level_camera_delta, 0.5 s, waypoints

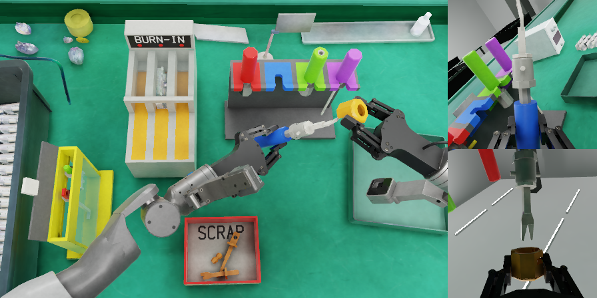R 208 511 267, -84 -14 53, -50 -19 -85, 36. L 112 650 289, 82 2 58, 50 47 -73, 26. Camera 838, 2 93 38, 100 -2 0

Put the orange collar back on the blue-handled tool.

R475540504500500500464 L500500500500500500474
